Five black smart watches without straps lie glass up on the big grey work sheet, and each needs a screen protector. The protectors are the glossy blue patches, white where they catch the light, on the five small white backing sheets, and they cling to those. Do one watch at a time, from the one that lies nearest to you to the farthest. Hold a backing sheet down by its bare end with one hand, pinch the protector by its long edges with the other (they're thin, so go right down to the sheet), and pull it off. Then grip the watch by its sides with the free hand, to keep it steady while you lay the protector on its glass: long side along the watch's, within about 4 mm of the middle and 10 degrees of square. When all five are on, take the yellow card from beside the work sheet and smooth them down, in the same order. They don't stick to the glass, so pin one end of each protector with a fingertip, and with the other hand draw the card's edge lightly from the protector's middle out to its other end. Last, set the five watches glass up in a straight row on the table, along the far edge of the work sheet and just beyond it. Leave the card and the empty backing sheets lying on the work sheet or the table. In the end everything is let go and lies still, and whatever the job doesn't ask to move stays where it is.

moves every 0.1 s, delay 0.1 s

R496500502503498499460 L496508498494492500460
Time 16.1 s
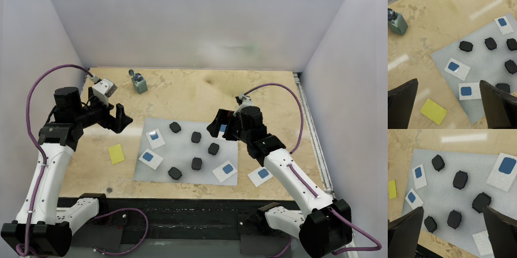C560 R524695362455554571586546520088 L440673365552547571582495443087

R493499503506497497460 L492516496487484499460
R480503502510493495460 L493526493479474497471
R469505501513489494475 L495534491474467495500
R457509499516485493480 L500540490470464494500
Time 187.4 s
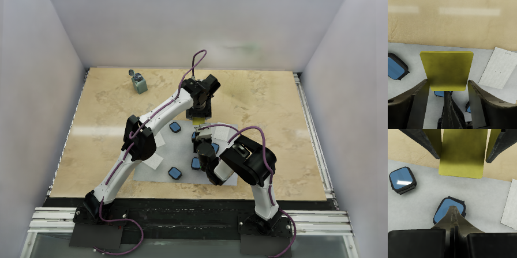C560 R506735377479521596598501521000 L508722392503593538600496502053

R505492503496509493500
R498479503498511496500
R489467503501510499500
R488474500502506502500
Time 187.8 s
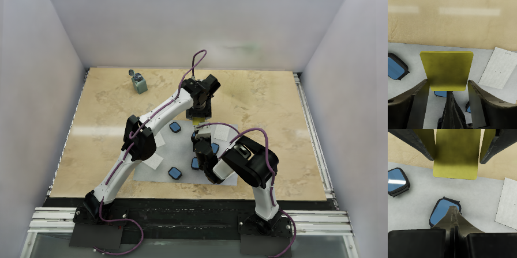C560 R507734378486523596599498515000 L508722392503593538600496502053

R494488499502504503500
R502503499501504501500
R504510499
R502511498
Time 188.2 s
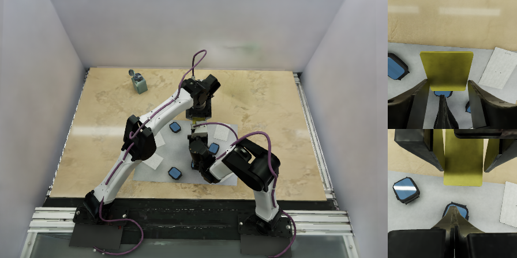C560 R504730378489521597599500511000 L508722392503593538600496502053

R501509498
R500503499
hold
R499500499500500501500
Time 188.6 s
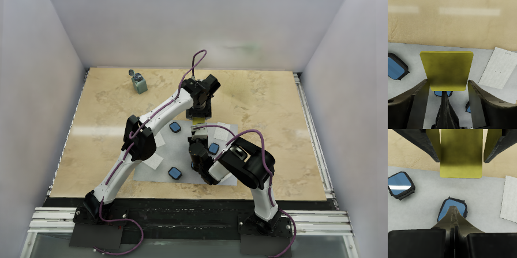C560 R505733377491521597600499510000 L508722392503593538600496502053

R500501499
R499501499
hold
hold
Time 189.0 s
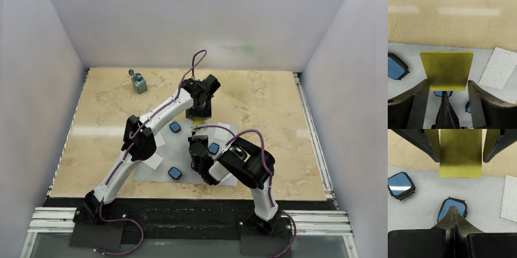C560 R505733377491521597600500510000 L508722392503593538600496502053

hold
R499503500
R499506500
R500510499498499498500
R501511498497499497500
R500507499498498498500
R499506499498496498500
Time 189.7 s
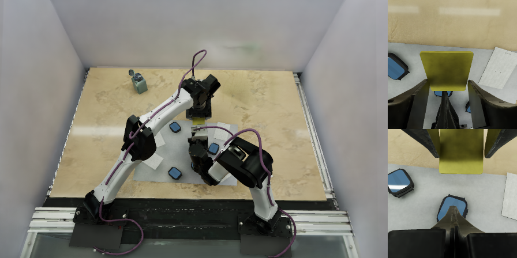C560 R505735377491522597600499510000 L508722392503593538600496502053

R497503499498493498500
R495501499499489498500
R497502499499488498500
R499502498498486497500
R501503498498489496500
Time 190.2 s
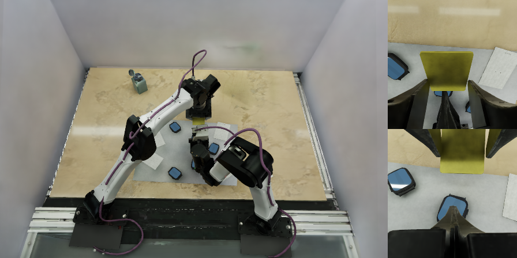C560 R505735376486521597599500514000 L508722392503593538600496502053

R502504498498491496500
R502503499498494495500
R502501499499495496500
R501497501500496497500
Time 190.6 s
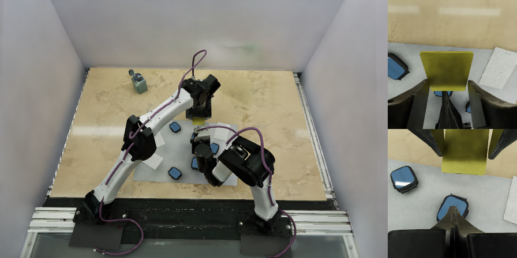C560 R505735376481521596598501519000 L508722392503593538600496502053

R500492502501497498500
R498488503502497500500
R498484505504498501500
R496482506504498501500
R494479508505498502500
R499485506500502498500
R504491504496507494500
R499479506498508496500
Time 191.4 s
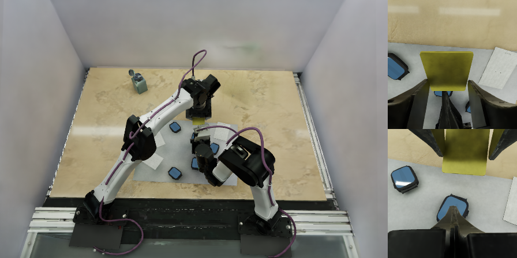C560 R505735376481521596598500519000 L508722392503593538600496502053

R494466508501509499500
R492475504502506502500
R496488501502504503500
R502502499501503502500
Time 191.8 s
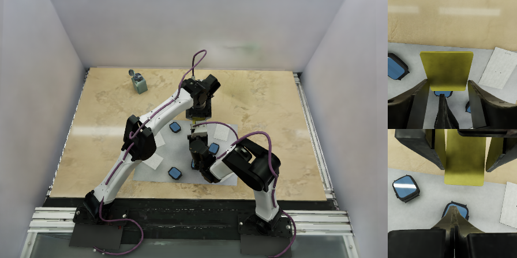C560 R504730377488522597599499513000 L508722392503593538600496502053

R504509499
R503511498
R502510498500501500500
R500503499
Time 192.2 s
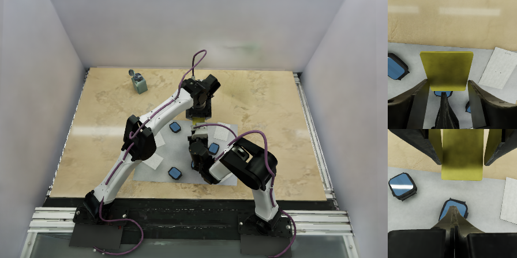C560 R505733377490522597599499511000 L508722392503593538600496502053

R500499501
R500499501
hold
hold
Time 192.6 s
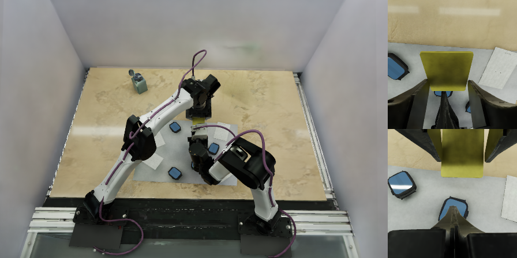C560 R505733377490521597599499511000 L508722392503593538600496502053

hold
hold
hold
R501494500498501497500 L501498506502501499490
